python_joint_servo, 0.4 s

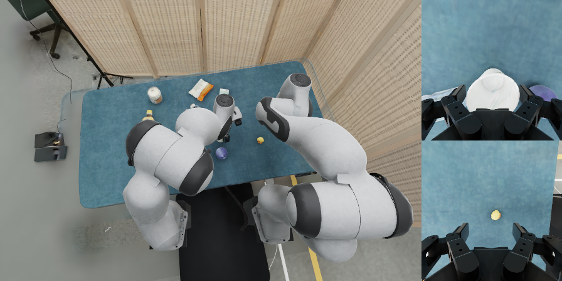R joints -16 -21 13 -156 7 135 33, 383 -274 193, 0 0 -100, -100 -6 0, 70. L joints -57 15 20 -140 -12 153 0, 397 -33 63, 0 0 -100, -95 -31 0, 85. Camera -37 44 1114, 35 -2 -94, -5 -100 0
right.servo_j([-0.282, -0.360, 0.231, -2.716, 0.115, 2.360, 0.580])
right.gripper.move(0.070)
left.servo_j([-0.987, 0.264, 0.346, -2.437, -0.202, 2.678, -0.006])
left.gripper.move(0.085)

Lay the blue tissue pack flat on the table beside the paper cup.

right.servo_j([-0.192, -0.375, 0.248, -2.759, 0.180, 2.362, 0.517])
right.gripper.move(0.076)
left.servo_j([-1.003, 0.116, 0.388, -2.449, -0.084, 2.553, -0.085])
